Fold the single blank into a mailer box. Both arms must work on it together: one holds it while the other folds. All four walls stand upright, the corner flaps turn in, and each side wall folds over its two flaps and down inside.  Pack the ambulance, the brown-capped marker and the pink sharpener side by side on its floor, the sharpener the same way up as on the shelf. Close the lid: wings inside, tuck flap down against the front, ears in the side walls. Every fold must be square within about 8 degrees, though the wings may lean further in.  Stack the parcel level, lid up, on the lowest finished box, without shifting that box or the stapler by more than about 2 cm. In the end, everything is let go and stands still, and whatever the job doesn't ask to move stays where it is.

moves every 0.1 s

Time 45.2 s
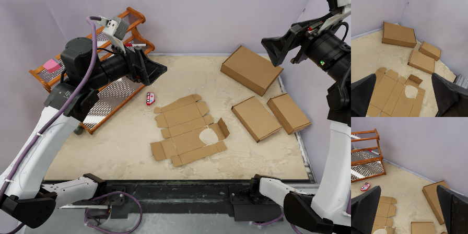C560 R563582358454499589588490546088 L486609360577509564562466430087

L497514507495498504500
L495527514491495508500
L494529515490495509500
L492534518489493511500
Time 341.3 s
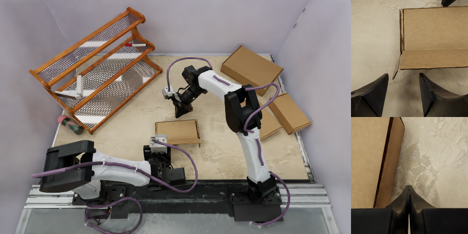C560 R500707367432564464470520593000 L481701327494542591600504505048

L498503500
L498502500
L499502500500500499490
L500501500500500499490
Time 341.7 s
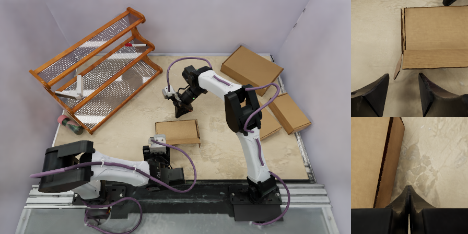C560 R500707367432564464470520593000 L481701327494542591600503505042

L500501500500500499493
hold
hold
hold
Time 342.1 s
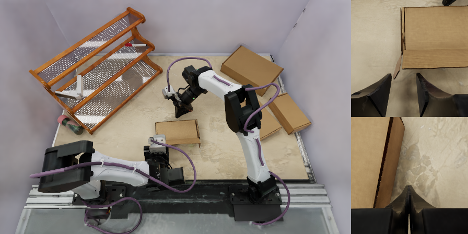C560 R500707367432564464470520593000 L481701327494542591600503505038

L500500500500500501491
L500500500500500501491
L500500500500500501493
hold
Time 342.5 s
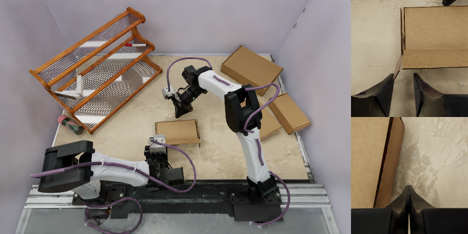C560 R500707367432564464470520593000 L481701327494542591600503505030

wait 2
L500500500500500501492
L500500500500500501492
L500500500500500501494
hold
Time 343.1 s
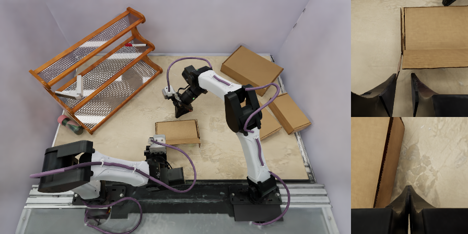C560 R500707367432564464470520593000 L481701327494542591600503505022

hold
hold
L501499500500500500493
L501499500500500500493
L501500500500500500495
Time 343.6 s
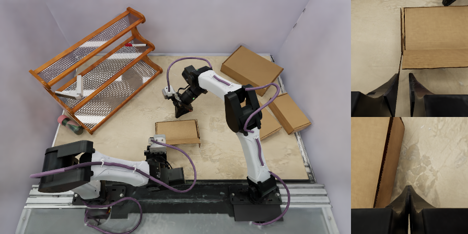C560 R500707367432564464470520593000 L481701327494542591600503505015

hold
hold
hold
L500499500500500499495
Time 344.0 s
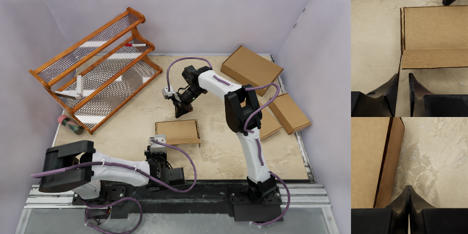C560 R500707367432564464470520593000 L481701327494542591600503505014

L500499500500500499495
hold
hold
hold
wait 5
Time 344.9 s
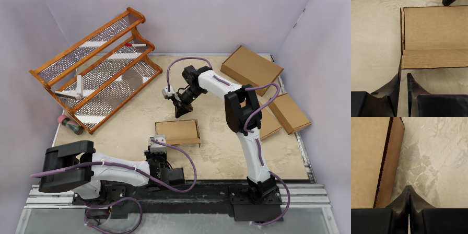C560 R500707367432564464470520593000 L481701327494542591600503505010

hold
hold
hold
hold
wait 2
